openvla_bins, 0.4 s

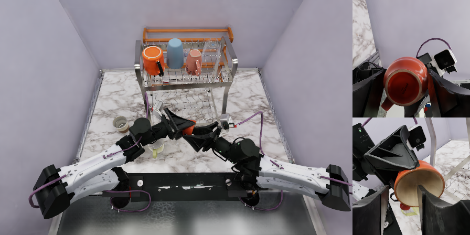R 52 60 625, -82 -57 7, 42 -51 75, 42. L 52 33 643, 88 -40 25, 5 -45 -89, 65. Camera 855, 0 -49 -87

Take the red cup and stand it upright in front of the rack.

128 129 129 128 129 127 124 128 128 128 128 128 128 69
